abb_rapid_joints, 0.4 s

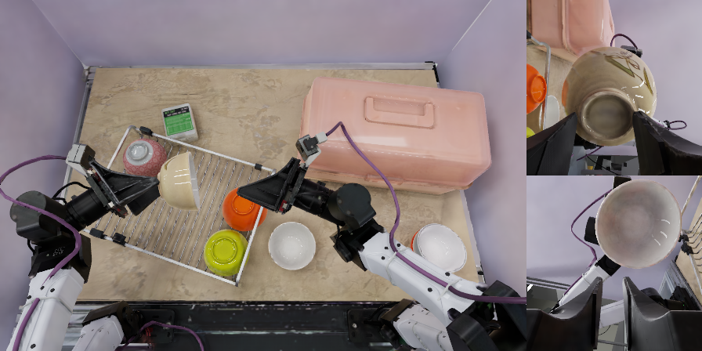R joints 36 83 37 54 -31 86, 257 23 280, 39 92 10, 16 4 -99, 19. L joints 17 60 27 28 67 -81, 275 206 260, 63 -77 -6, -2 -9 100, 53. Camera 79 -16 847, 34 1 -94, 0 -100 -1
T_ROB_R: MoveAbsJ [35.7,82.6,36.5,53.9,-31.5,85.6], vmax, fine, tool0;
T_ROB_R: g_MoveTo 19.1;
T_ROB_L: MoveAbsJ [16.8,60.2,27.2,27.8,67.0,-80.9], vmax, fine, tool0;
T_ROB_L: g_MoveTo 53.3;

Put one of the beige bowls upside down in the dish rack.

T_ROB_R: MoveAbsJ [33.4,64.8,40.3,-0.1,-29.5,65.9], vmax, fine, tool0;
T_ROB_R: g_MoveTo 19.2;
T_ROB_L: MoveAbsJ [24.7,51.9,40.8,-17.8,57.0,-47.6], vmax, fine, tool0;
T_ROB_L: g_MoveTo 35.9;
